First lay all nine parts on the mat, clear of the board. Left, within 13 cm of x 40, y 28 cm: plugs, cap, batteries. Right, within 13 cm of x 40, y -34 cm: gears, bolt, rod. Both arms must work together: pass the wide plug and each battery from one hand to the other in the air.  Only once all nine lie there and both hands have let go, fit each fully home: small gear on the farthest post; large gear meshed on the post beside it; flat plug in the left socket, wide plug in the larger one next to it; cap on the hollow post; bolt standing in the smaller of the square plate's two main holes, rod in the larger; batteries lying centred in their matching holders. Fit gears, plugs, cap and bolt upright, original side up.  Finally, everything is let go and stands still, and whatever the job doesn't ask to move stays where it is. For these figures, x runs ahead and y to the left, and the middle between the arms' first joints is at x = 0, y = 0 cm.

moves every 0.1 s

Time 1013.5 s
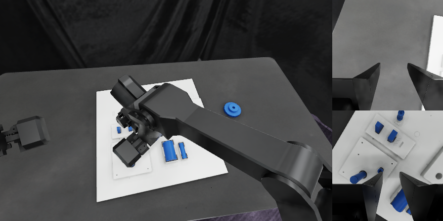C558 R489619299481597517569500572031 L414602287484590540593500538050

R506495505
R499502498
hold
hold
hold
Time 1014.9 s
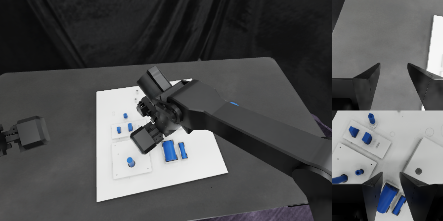C558 R500620307479594526577500563031 L414602287484590540593500538050

R558504533509516507500
R566505530511518507500
R573505524512519507500
R576505517513519506500
R576505509513519505500
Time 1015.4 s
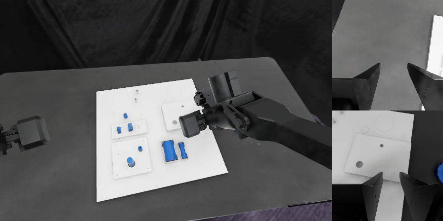C558 R531622319480585548592500539031 L414602287484590540593500538050

R573505502512519504500
R567504496512517503500
R559505490510515502500
R548503489509513501500
R534501490507509501500
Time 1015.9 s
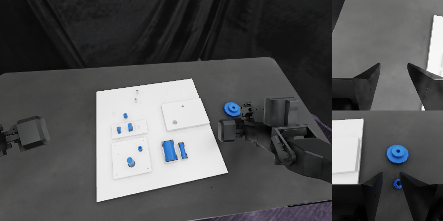C558 R564623317493572569600500510031 L414602287484590540593500538050

R519501493504505501500
R508500497
hold
hold
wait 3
R499505500
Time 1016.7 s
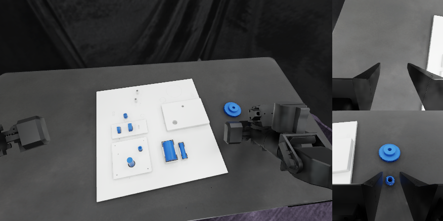C558 R567624316495570571600501507031 L414602287484590540593500538050

R498511499
R500512499
R500509499
R500508500
R500508499
